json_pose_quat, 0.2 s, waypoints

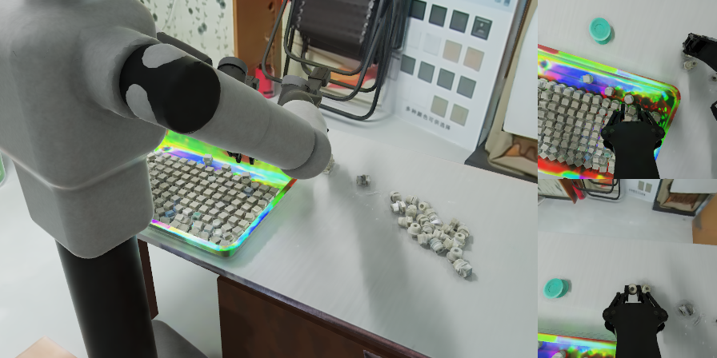R 634 22 71, 64 21 -74, 32 -95 0, 18. L 435 75 81, 33 18 -93, 47 -88 0, 25. Camera -366 -699 777, 62 55 -56, 66 -75 0
{"right": {"position": [0.634, 0.022, 0.071], "rotation": [0.057, -0.921, -0.149, -0.356], "gripper": 0.018}, "left": {"position": [0.435, 0.075, 0.081], "rotation": [0.046, -0.951, -0.240, -0.187], "gripper": 0.025}}

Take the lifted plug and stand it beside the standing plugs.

{"right": {"position": [0.633, 0.021, 0.060], "gripper": 0.004}, "left": {"position": [0.438, 0.078, 0.071], "gripper": 0.030}}
